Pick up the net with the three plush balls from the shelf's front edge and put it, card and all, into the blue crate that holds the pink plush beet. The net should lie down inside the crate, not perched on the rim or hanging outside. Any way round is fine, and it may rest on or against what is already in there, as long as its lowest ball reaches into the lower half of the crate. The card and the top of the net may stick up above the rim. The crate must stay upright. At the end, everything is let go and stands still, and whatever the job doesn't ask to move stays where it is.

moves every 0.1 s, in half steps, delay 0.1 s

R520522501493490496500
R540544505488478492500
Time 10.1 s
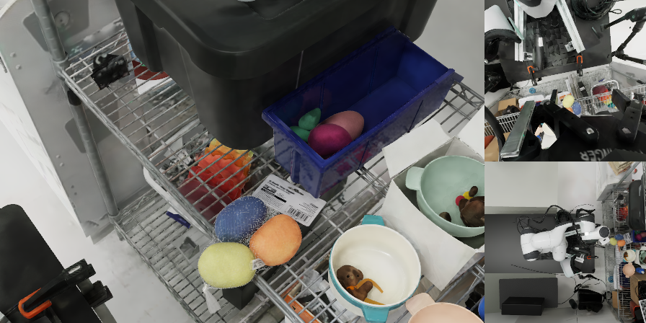C556 R439606317497600499452500588088e361536229

R550554505484474491500
R560568508480468490500
R565572512478464490500
R561564511480466490500
R561566512480464488500
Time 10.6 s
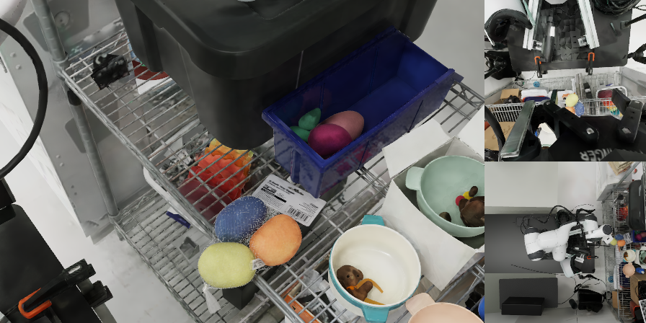C556 R447615318504599489440511579088e367532234

R565568512479462486500
R556558509483466487500
R558564509483464487500
R561568511481462486500
R554556507485466488500
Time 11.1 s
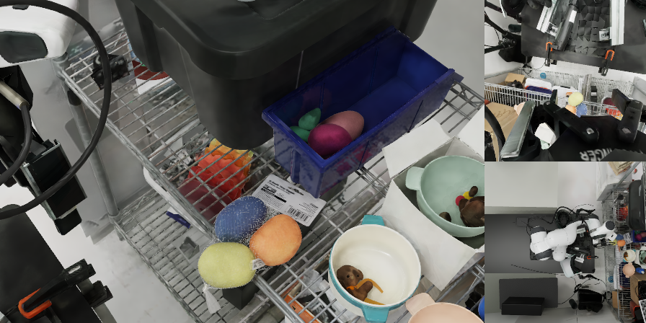C556 R456627320514597480426524563088e375527243

R556564509483464487500
R557568511483460485500
R549556509487466488500
R547562511487464488500
R550568514485460486500
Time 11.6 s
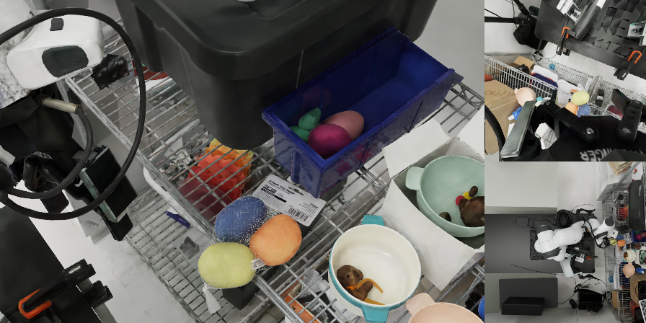C556 R465639321527593475418536544088e383524251

R542552512489466489500
R542562514489464487500
R545568517488460484500
R547578519489454480500
R544588520489454480500
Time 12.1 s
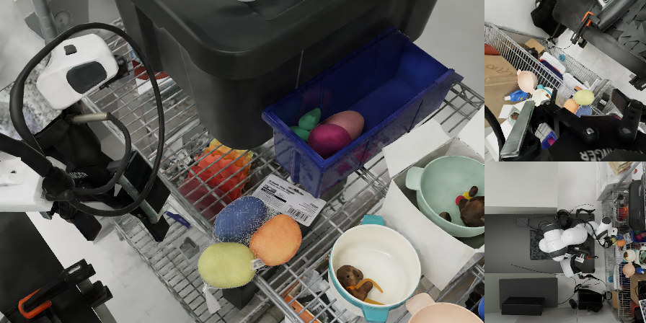C556 R474650323544586475414549516088e392524260

R537590525490454483500
R534590526490452483500
R529590531492452483500
R528588533494452484500
R527586538496452484500
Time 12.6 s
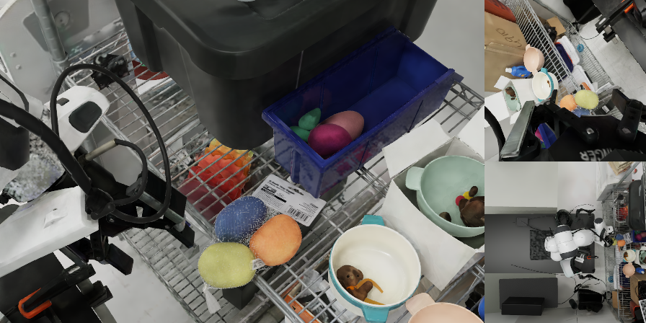C556 R479664325560578484420559487088e405525269

R526584542498452485500
R524582542498452483500
R525580538499454481500
R523580535499454481500
R520578534499454481500
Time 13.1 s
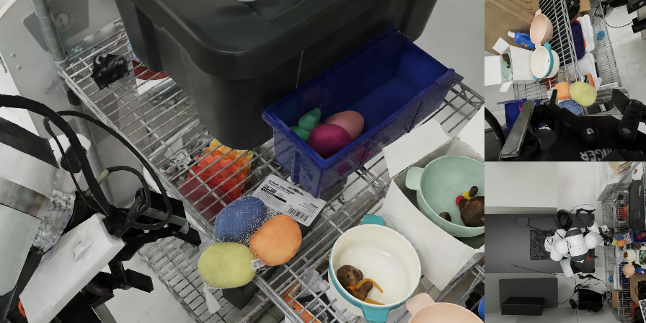C556 R482680331571570506438566458088e423531277

R515558529499468487500
R511552528501470488500
R511544530502470486500
R511540528504470486500
R509530519503480490500
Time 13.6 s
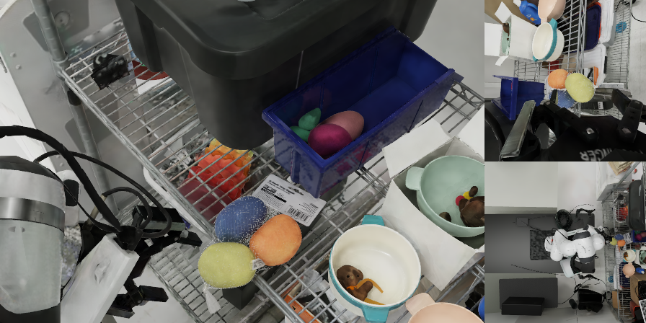C556 R482690334573565520453569445088e433537282

R508526517503484490500
R507520519503484490500
R505518518505484491500
R506518516505484491500
R506518514504486493500
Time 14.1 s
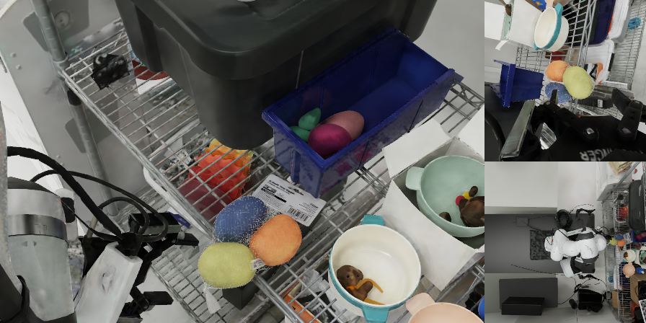C556 R482695336573562528463571440088e438541285

R506518514504486493500
R507516512504488493500
R508510510504492493500
R508506508504496495500
R508502508505498497500
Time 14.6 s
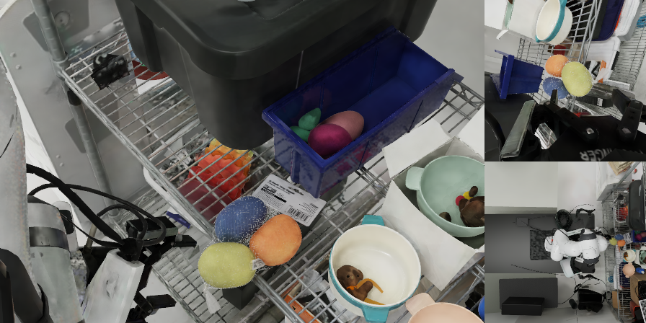C556 R482698337572561534469571437088e442544286

R508498508
R511496507
R509496506
R509496505
R505498504
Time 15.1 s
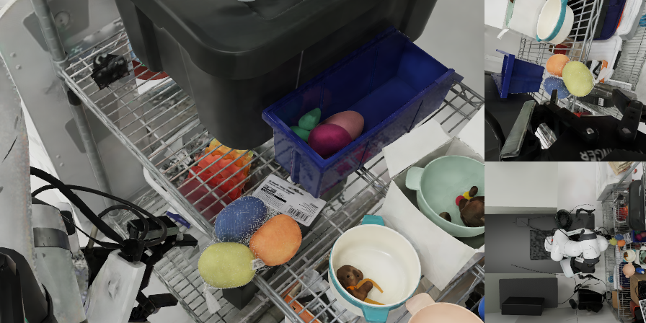C556 R482698337572560535470572438088e442544287

hold
hold
hold
hold
R523518508501500496500
R543532518
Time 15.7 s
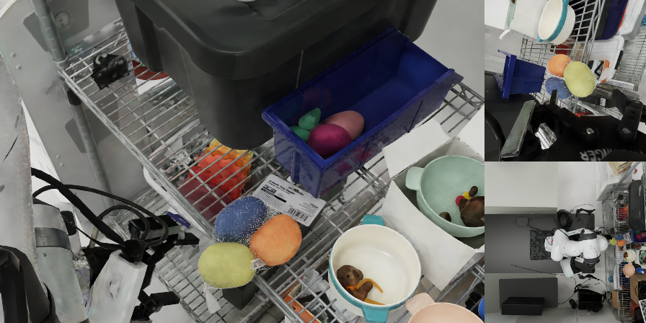C556 R483698338573559536471573439088e443546287

R556546522502500494500
R543542518
R537542516499500496500
R531536517
R530530519
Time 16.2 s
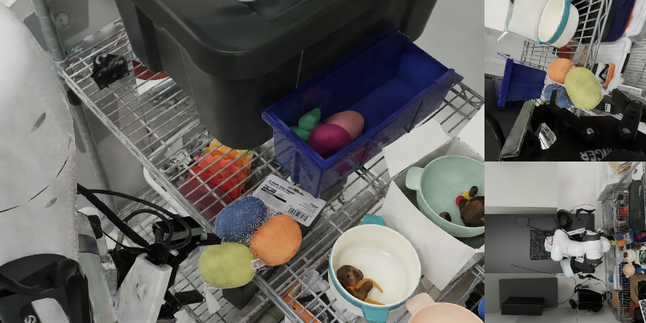C556 R491704341575556536473575440088e448552290

R531526517499500498500e510528524
R527520514e506524524
R522518512
R515516512501500498500
R514514510
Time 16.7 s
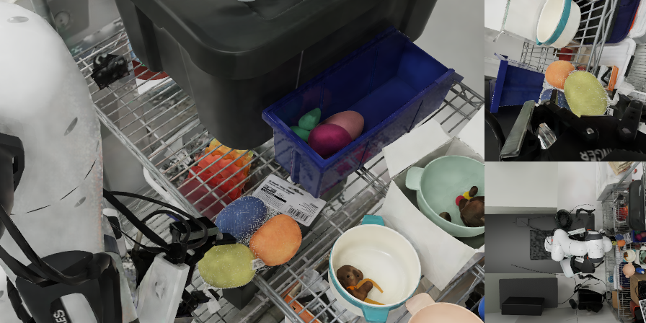C556 R496707343576554536475576440088e450556293

R514514508
R514512508e498512516
R511508507e496508515
R505504505
R498502506
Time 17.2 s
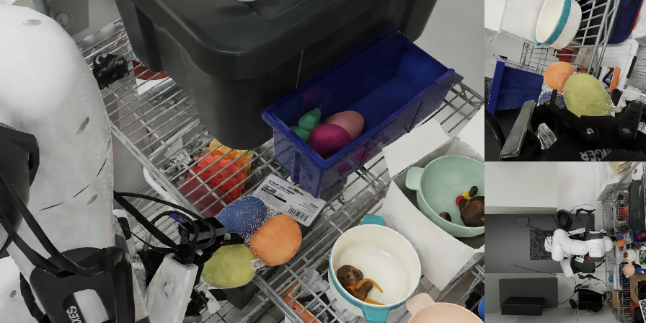C556 R499709344576553536476576440088e451558295

hold
hold
hold
hold
R499500498499500502460
R499500498499500502460
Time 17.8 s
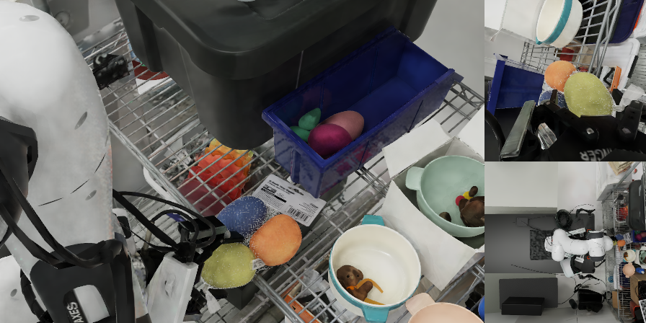C556 R499709345576553537476576440086e450559296

R498500499499500502460
R498500499499500502460
R500498500500500500460
R502498501500500500460
R502498501500500500460
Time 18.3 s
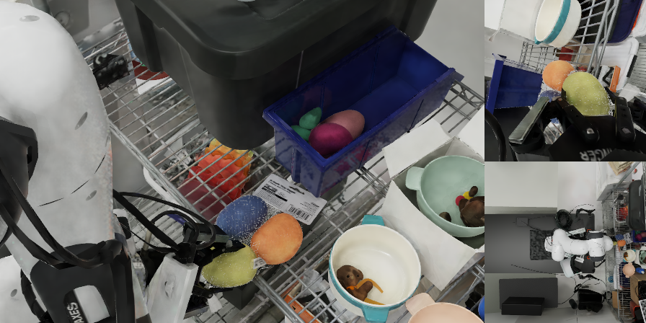C556 R498709344576554537475576440061e450558296

R502498501500500500460
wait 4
R479460486492508498490
R456422471484516498490
R442380461478522498490
R431346458476522498490
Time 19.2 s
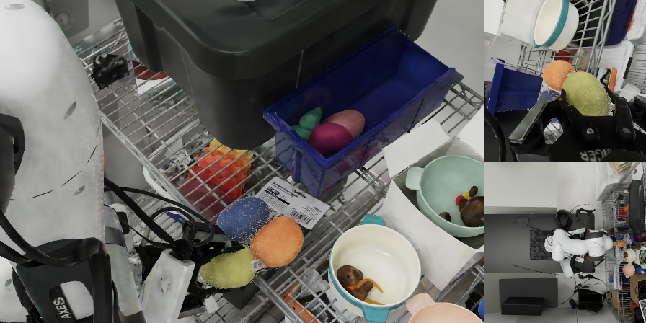C556 R496705343578556528469573439061e446553294

R447370465482514497490
R461362462484516500490
R472358459482520504490
R487346465485524508490
R498332479489524511490
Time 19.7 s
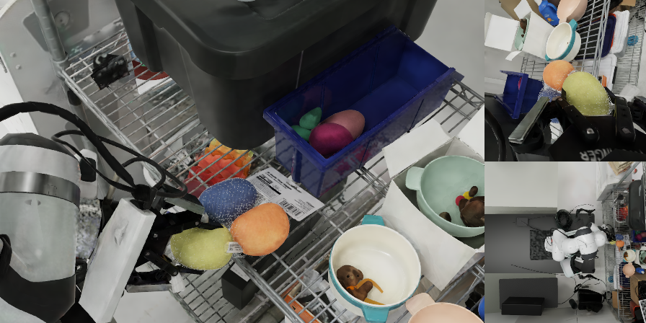C556 R490685340578560514460567438061e430538287

R515330490495524517490
R530334496498524522490
R549350509505522528490
R565366522512520532490
R575394535517518536490
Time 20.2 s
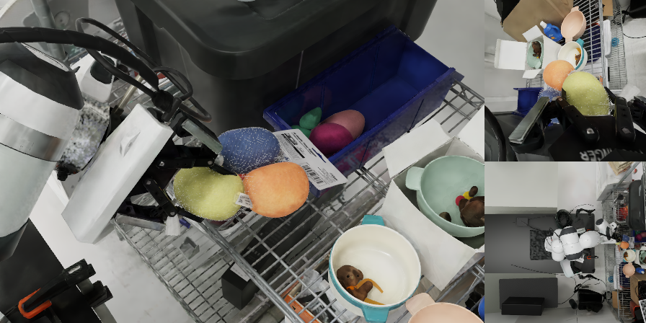C556 R494654343570571503440561448061e412526272

R580418542521516539490
R576446548522512539490
R573468551523510537490
R555492540517506529490
R556506546518504532490
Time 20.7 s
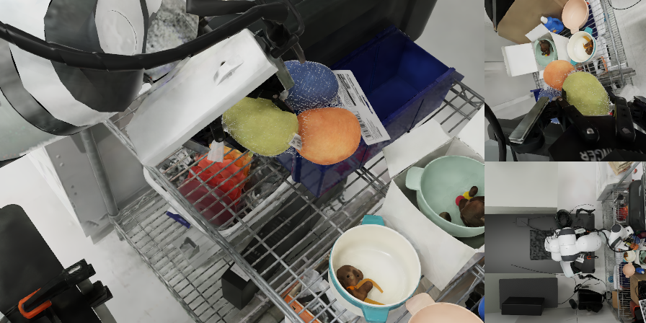C556 R509634353553584511422554468061e412525268

R556514553522504535490
R544518543515502527490
R551520549519500528490
R551524557525500532490
R554528569531502538490
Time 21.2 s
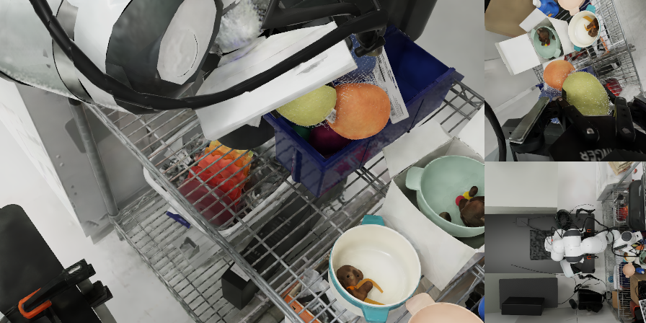C556 R519632361540589523412544480061e420528271

R560530575533502538490
R559538578535500541490
R555544581536498541490
R535542563526496534490
R527542561525496532490
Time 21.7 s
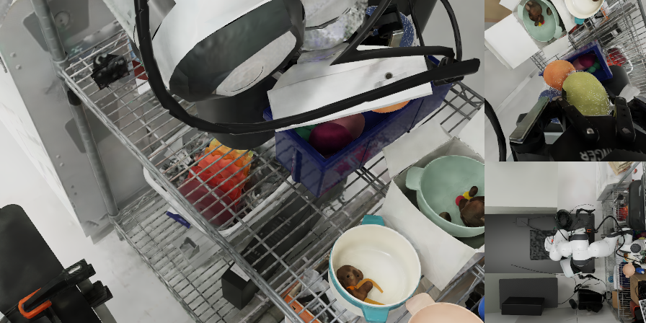C556 R531633372525587542405530494060e433534274

R519540559523494531490
R513536559525494530490
R504530547518492524490
R501530542516492523490e548538507
R496528538515490521490
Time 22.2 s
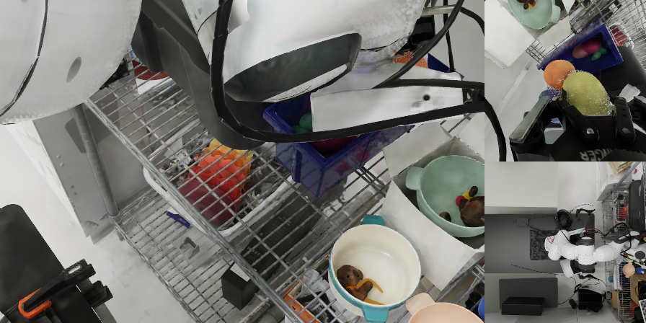C556 R537637379517583552402520500060e443541275

R494526538515490521490
R492526535514490518490
R491526535512490518490
R489526532512490518490
R490524530512490518490
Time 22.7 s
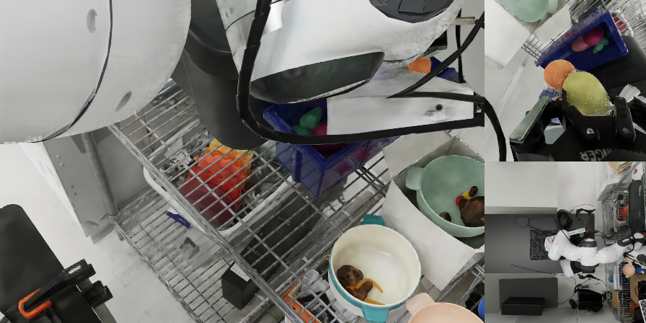C556 R539638382513581558401515502060e448544276

R488522528512490516490
R484520522511490513490
R481518518507490512490
R477516516506488510490
R475514514504488509490
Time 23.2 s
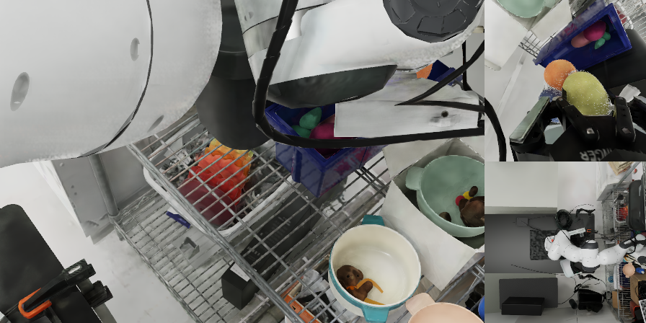C556 R541639384511579561401511504060e451547276

R474512513504488509490
R480512511504490507490
R488508505503494505490
R495506503
hold
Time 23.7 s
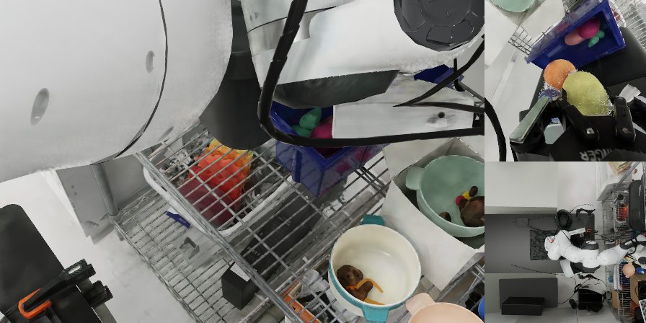C556 R538641386505578563400507499060e452548276

hold
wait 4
R503528505502502501490
R506558510503504503490
R508582517505504504490
R511598528504506501490
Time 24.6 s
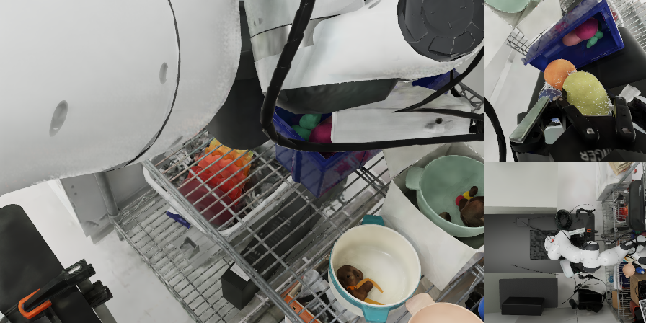C556 R537646387503577563400505498060e454551276

R515600537503506497490
R515598545502506494490
R516596548500506492490
R520596547496506491490
R524592540495506488490
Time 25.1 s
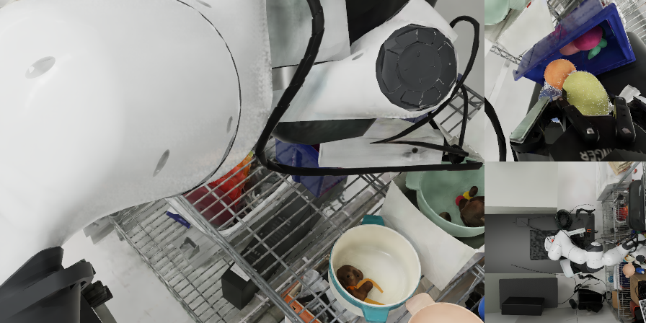C556 R537663393503577564400503501060e460561281

R526570528493504488490
R527562522493504488490
R529552516493504488490
R530546512492504490490
R526542511492504490490
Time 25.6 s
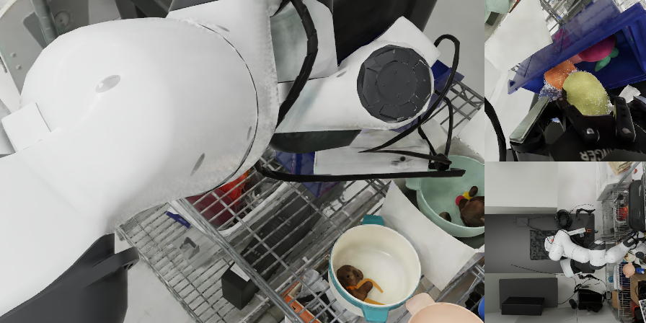C556 R538674396505578563400506501060e463568286

R524538511492504490490
R523532508494504490490
R521528508494504492490
R519526507494506492490
R519526505494506492490
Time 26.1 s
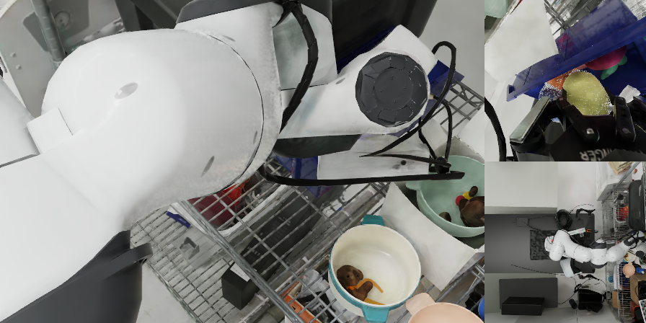C556 R540679398507579561400508501059e464573289

R517526507494506492490
R513522506493506494490
R512520503493506494490
R510516503495506495490
R510514501495506495490
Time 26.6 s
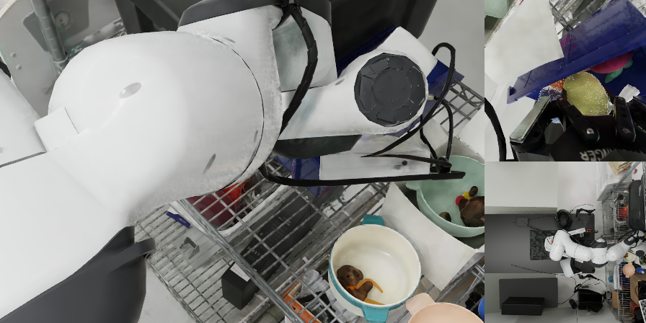C556 R541681399508579561400509501059e464575290

R508514500495506495490
R508514500495504495490
R506512500497504497490
R502510501
R502506499
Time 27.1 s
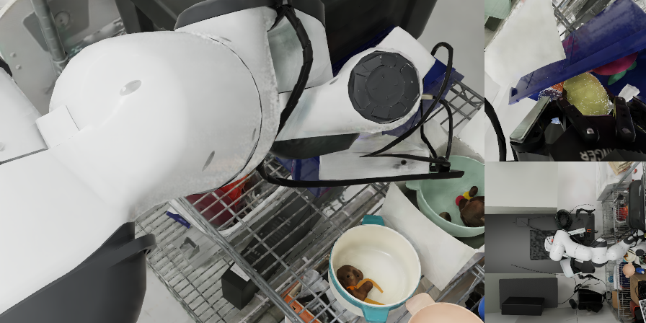C556 R542683399511580559401511503059e464575291

hold
hold
hold
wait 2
R500498500500500500514
R500498500500500500514
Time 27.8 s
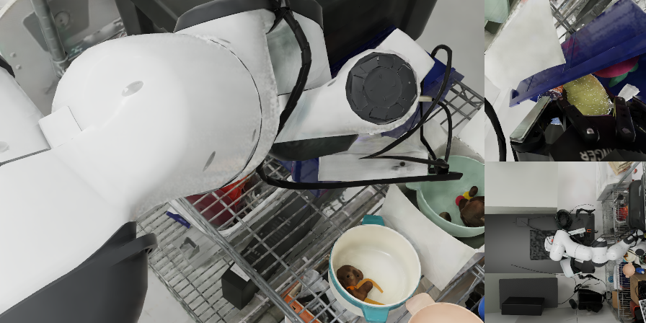C556 R543683399511580559401511503059e464576292

R500498500500500500514
R500498500500500500508
hold
hold
hold
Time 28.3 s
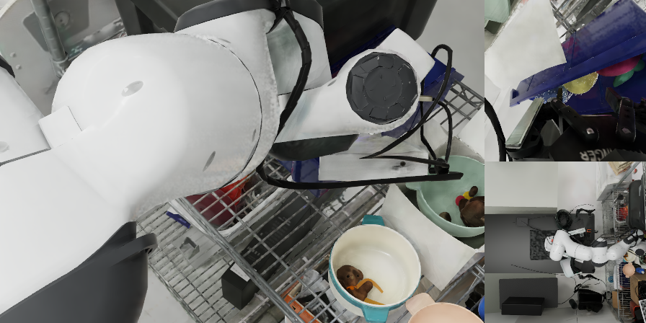C556 R543683399511580559401511503073e464575291

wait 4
R493464481
R489430464
R480400443
R468382427
R450376416
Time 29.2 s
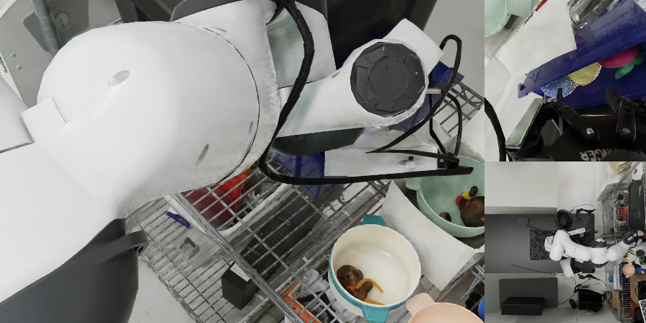C556 R545675396513579560401514504073e462571289

R437380410498498506500
R426386407496496507500
R420392406496496505500
R429426427496494505500
R440458446497494503500
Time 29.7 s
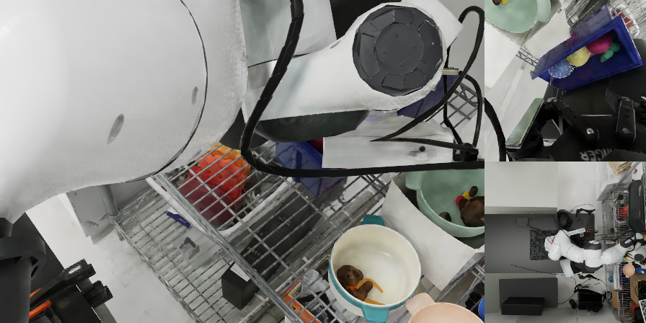C556 R540652383514579560401513506073e455552278

R453486466497494503500
R464502482499494504500
R470504488499494502500
R476500489499494502500
R482496491500494500500
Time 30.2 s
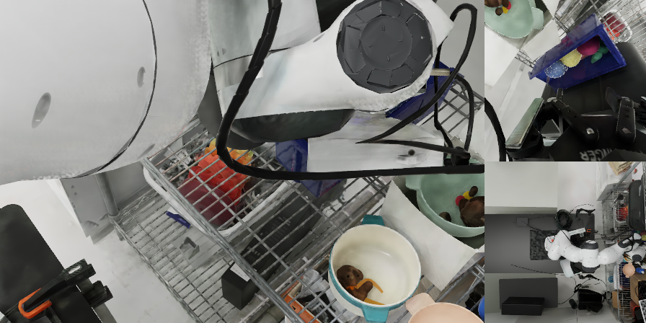C556 R536651380512580559401512505073e451547275

R488492492
R493492496
R496496499
hold
hold
